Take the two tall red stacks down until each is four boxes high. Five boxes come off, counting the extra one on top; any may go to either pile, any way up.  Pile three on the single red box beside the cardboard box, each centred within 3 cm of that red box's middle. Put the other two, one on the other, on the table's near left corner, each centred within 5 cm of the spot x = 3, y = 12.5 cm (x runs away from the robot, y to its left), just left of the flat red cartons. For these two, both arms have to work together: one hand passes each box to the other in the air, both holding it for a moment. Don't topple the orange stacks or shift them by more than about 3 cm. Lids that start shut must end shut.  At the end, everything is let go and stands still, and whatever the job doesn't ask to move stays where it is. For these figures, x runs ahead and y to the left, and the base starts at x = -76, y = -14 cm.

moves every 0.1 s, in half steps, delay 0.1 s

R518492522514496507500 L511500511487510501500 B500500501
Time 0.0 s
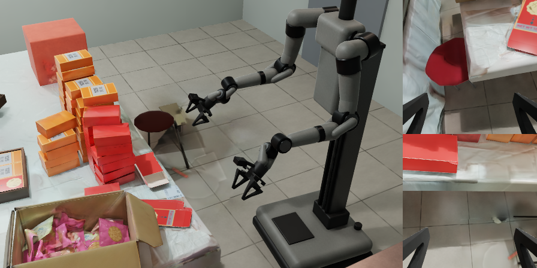C534 R485792715427567488464477590089e598738746 L534790579435565461466521592089e642738631

R533480538526492516500 L520494520471520502500
R547482552533492519500 L531502526464524499500
R553490552534492517500 L536506524465522497500
R551490551534490517500e564512539 L532498523464524499500e555506501
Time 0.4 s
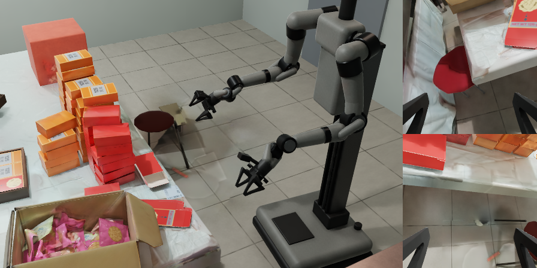C534 R491788723421561496465459584089e605739752 L538789584429557459477536591089e649739630

R548484548533490519500e567510532 L528494523463524501500e552504505
R548486548532492518500 L529504532468526501500
R547484550533492519500 L529502530466526500500
R544478553535490520500 L529496526465524502495
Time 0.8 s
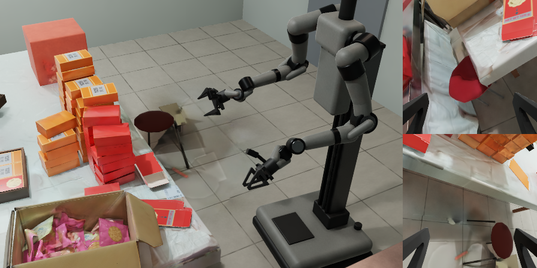C534 R500785733413550505467436570089e617740760 L543789589422547459491556582089e659740630

R545478551533490519500e566498525 L527494525464524504495e540498502
R545480551533492519500e572502514 L528496528464524504500e539500510
R551486545530492516500 L530502533468524501500
R550486542532490516500 L527498531465524502500
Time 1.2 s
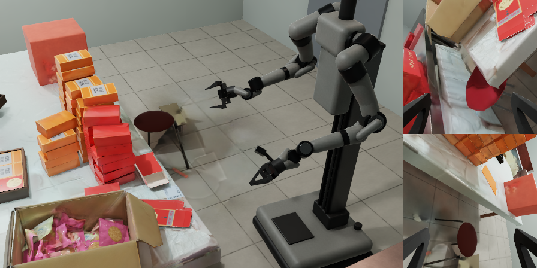C534 R508780744407535510474418551089e628739766 L549789594415537463503574567084e667739630

R543476550535490520500e560490516 L525496529465526502500
R544478547533490519500e563496502 L527498531465526502500e531500509
R550484542530492518500 L529498530465526502500e532504518
R550486542530492518500 L530504533470524501500
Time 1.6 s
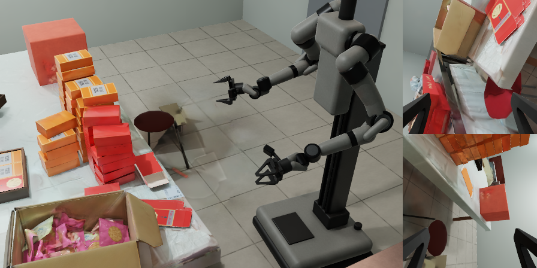C534 R517776754403520511484405528089e639737769 L554789600409527470512589545084e673737628

R542480541532492518500e547490501 L523498536471524502500
R527486525522494510500e539502483 L514496518478516502500e515502512
R525494518514496508500 L513498518482514502494e513508522
R523492517514494508500 L514500520485512501494
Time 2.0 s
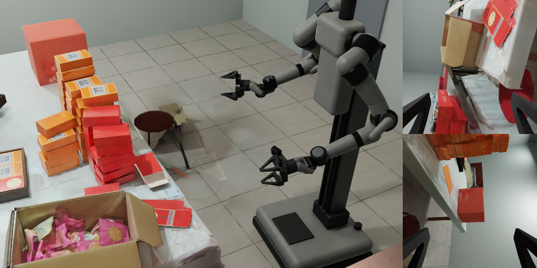C534 R524772761401507509494401511089e647736769 L559789604405522478516595526083e677737630

R522490526518496509500e530506477 L511498523487512501500
R518492515514496508500e531514458 L508494518486512503500
R515498510507498505500 L505494515490510503500e507508522
R507500505 L507498515490510503500e508512529
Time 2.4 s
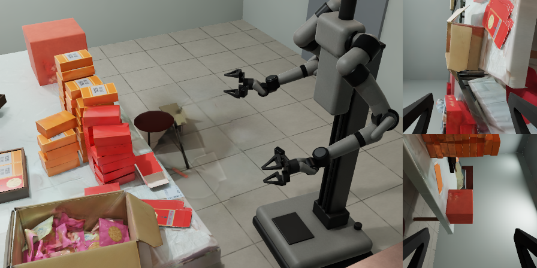C534 R528770765400500507500400501089e652737765 L561788607403519484517597515079e679737632

L510500514489508500500
Re510514461 L507498522489512500500
R499498497e512518451 L508496518486512503500
L509494516486512503500e505504515
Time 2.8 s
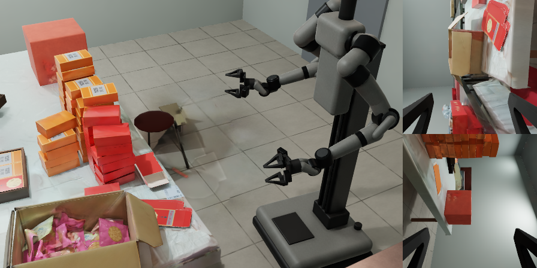C534 R529770766400500507500400500089e654738762 L563789608403519486518598509079e681738635

R497498497 L505498515491510501500e504508523
R498498495e504510472 L504500508
Re506510468 L496498509
L495496507
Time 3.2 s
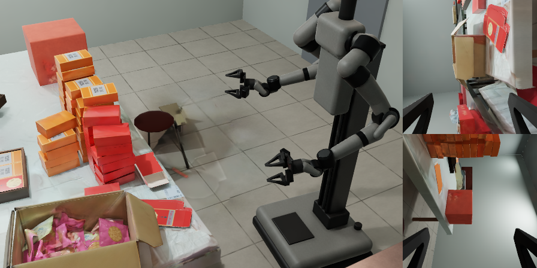C534 R529771765400500506500400500089e655739758 L564789610402518489517598502079e682739637

L498498506
L498498506
L499498504
L497498503
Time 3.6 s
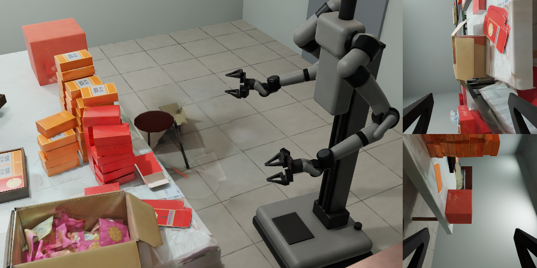C534 R529770766400500507500400500089e655740756 L564788610402517490517598502079e682739637

hold
hold
hold
hold
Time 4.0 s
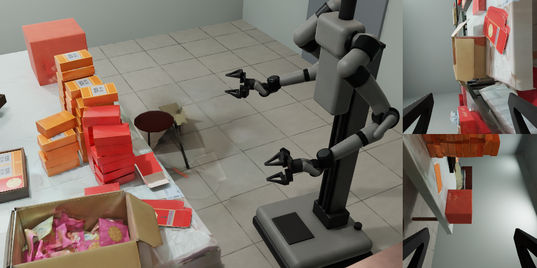C534 R529770766400500507500400500089e654740756 L564788611402518490517598502079e681739637

B505499503
B510499506
B515499508
B518498509
B519498509
B519498509
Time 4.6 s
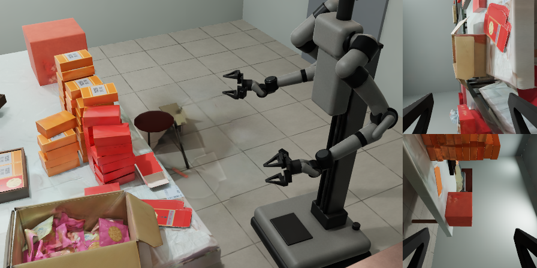C534 R525770763400500505500400500089e651740755 L562788608402518488517598503079e679739637

B519498509
B519498509
B519498509
B519497509
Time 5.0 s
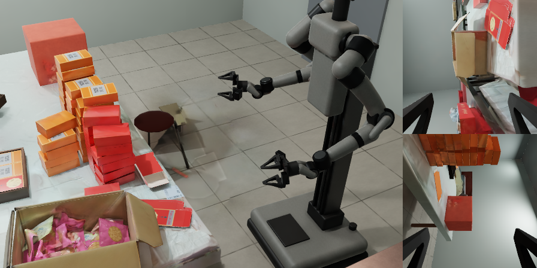C534 R519770759400500503500400500089e645740753 L559788605402518487517598503079e676739636

B519497509
B519497509
B519497509
B519498509
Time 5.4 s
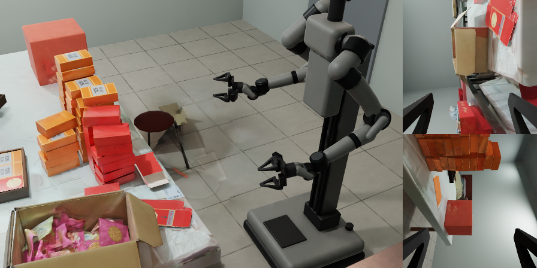C534 R513770755400500501500400500089e639740752 L556788602403518485517598503079e672739635

B519498509
B519498509
B519498509
B519498509
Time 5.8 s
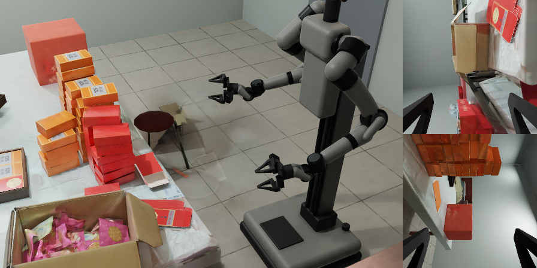C534 R506770750400500499500400500089e632740750 L553788598403518483517598504079e668739634

B519498509
B519498509
B519498509
B519498509
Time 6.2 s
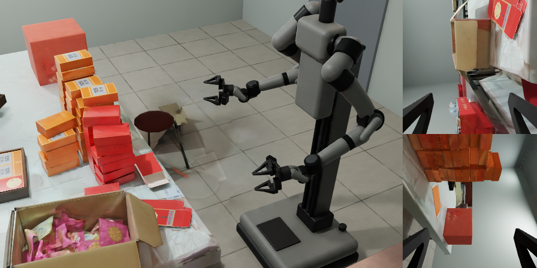C534 R501770746400500497500400500089e627740748 L550788595403518481517598504079e665739633

B519498509
B519498509
B519498509
B519498509
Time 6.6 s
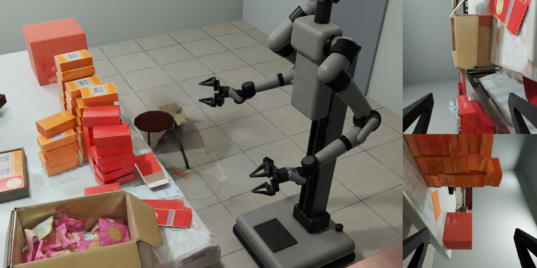C534 R495770742400500495500400500089e621740746 L548788592404518479517598504079e661739632

B519498509
B519498509
B519498509
B519499509
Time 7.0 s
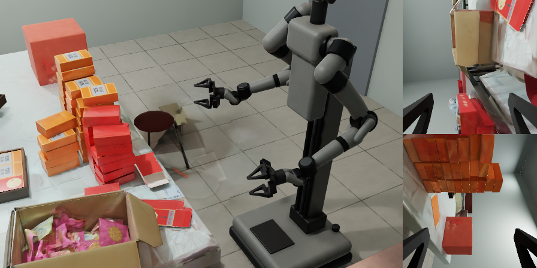C534 R489770737400500493500400500089e615740744 L544788588404518477517598505079e657739630

B519499509
B519499509
B520499509
B520499509
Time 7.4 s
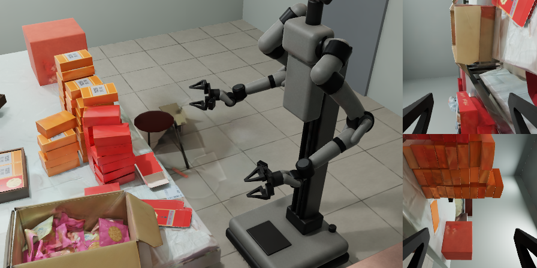C534 R483770733400500491500400500089e609740742 L542788585405518475517598505079e654739629

B520499509
B519500509
B519500509
B519500509
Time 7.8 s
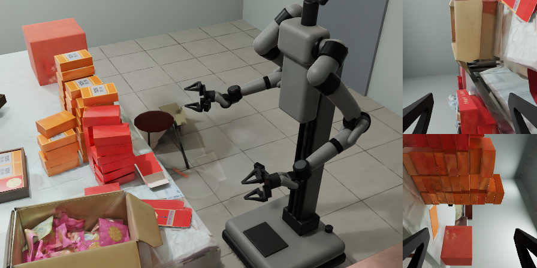C534 R478770729401500489500400500089e604740740 L539788582405518473517598505079e650739628

B519500509
B519499509
B519499509
B519499509
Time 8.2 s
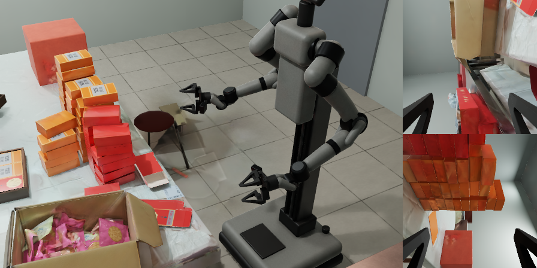C534 R473770724401500488500400500089e598740738 L537788578406518472517598506079e647739627

B520500509
B520500509
B520500509
B519499509
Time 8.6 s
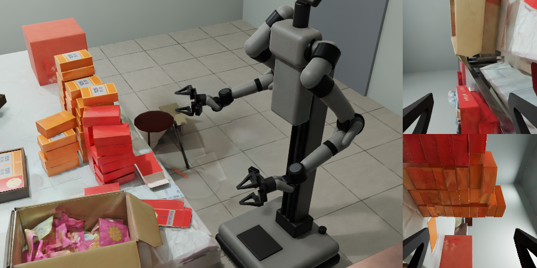C534 R467770719401500486500400500089e593740735 L534788575406518470517598506079e644739625

B519499509
B519499509
B519500509
B520500509
